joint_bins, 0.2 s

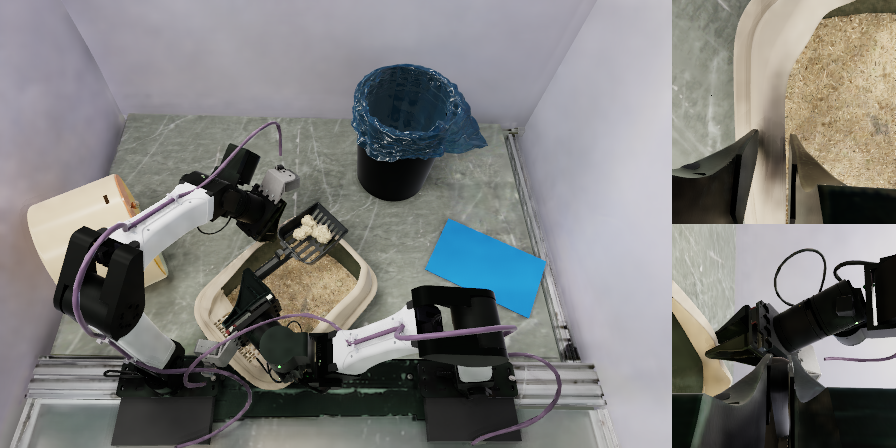R joints 91 106 52 49 49 -87, 144 139 212, 75 66 -6, 3 5 100, 11. L joints -24 92 64 -36 21 17, 296 114 113, 24 -50 -83, -73 -66 18, 21. Camera -182 -1 965, 51 -3 -86, -1 -100 3

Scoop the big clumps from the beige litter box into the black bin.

110 108 134 106 117 131 0 128 128 128 128 128 128 36
